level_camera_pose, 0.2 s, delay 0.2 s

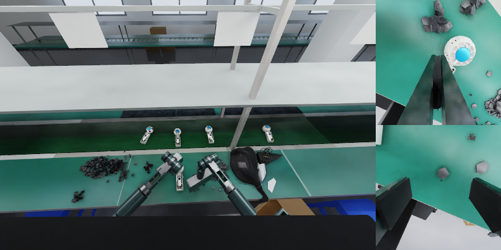R 64 834 269, 0 100 -1, 86 0 50, 64. L -100 778 357, -1 97 24, 76 -15 64, 0. Base. Camera 894, 0 72 69, 100 0 0
R516708317500600499586500550064 L475695339499597524576485564000 B500500500

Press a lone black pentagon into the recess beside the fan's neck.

R516710319500600500591500540033 L475695339499597524576486564000
